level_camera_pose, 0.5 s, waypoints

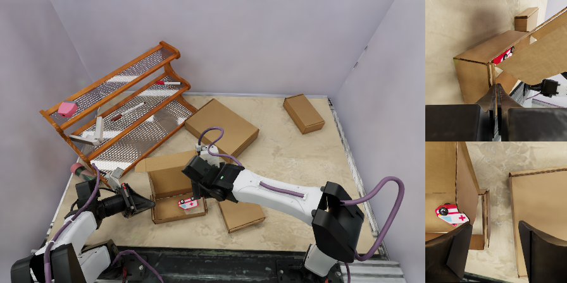R -12 759 327, -16 83 54, 98 5 21, 62. L -207 795 288, 75 43 51, 46 -88 6, 0. Camera 856, 0 83 56, 100 0 0
R497690332484583554598505521062 L448699322575543551546412506000

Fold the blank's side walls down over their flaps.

R498689326477582553597513522053 L448701321573546550548413510000
